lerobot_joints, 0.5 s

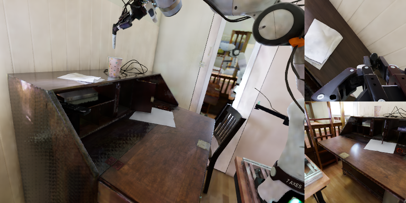R joints 7 27 -24 -65 38 133 102, 852 -85 507, 73 17 -66, 58 -65 49, 20. Camera 353 587 434, 32 -89 -33, -91 -39 16
{"j1.pos": 7.3, "j2.pos": 26.6, "j3.pos": -23.7, "j4.pos": -65.2, "j5.pos": 38.3, "j6.pos": 133.3, "j7.pos": 102.4, "grip.pos": 23}

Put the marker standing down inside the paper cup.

{"j1.pos": -2.1, "j2.pos": 33.6, "j3.pos": -21.2, "j4.pos": -55.1, "j5.pos": 49.2, "j6.pos": 127.0, "j7.pos": 115.6, "grip.pos": 0}
